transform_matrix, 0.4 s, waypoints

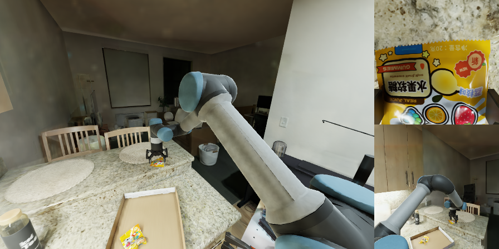R 755 132 185, 0 0 -100, -40 -92 0, 79. Camera 29 425 694, 77 -57 -29, -59 -81 3
matrix: 0.916 -0.401 0.003 0.755 -0.401 -0.916 0.004 0.132 0.001 -0.005 -1.000 0.185; gripper: 0.079

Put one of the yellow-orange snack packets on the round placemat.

matrix: 0.952 -0.305 -0.005 0.872 -0.305 -0.952 0.004 0.083 -0.007 -0.002 -1.000 0.150
